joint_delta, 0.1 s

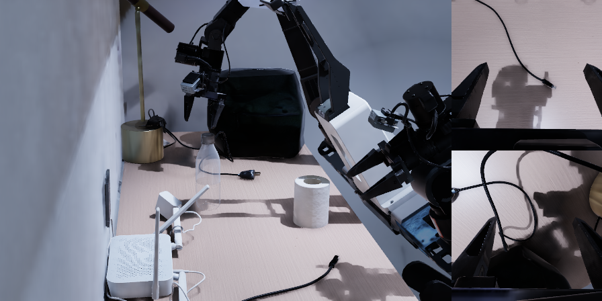R joints -19 80 -62 29 21 -59, 329 -370 139, 24 13 -96, 73 -68 9, 79. L joints 0 0 1 0 -3 1, 133 302 193, 83 -11 -54, -12 -99 2, 101. Camera 596 1406 632, -18 -93 -31, -98 19 0

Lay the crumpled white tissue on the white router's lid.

R419550498423495544500
